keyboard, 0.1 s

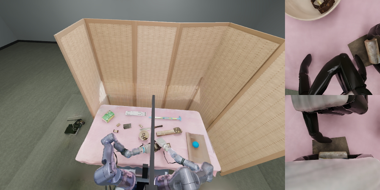R 168 1218 425, -49 85 -22, -42 0 91, 49, tips -11 90 121, -24 131 139, -28 80 91, -40 81 72, -56 80 65. L 81 1217 402, -10 100 0, 99 10 7, 97, tips 38 69 132, 49 153 131, 42 81 77, 52 80 59, 66 80 48. Camera 1233, 1 72 70, 100 -2 0

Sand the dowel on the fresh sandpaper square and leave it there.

R> d5 w3 x20 L> z6
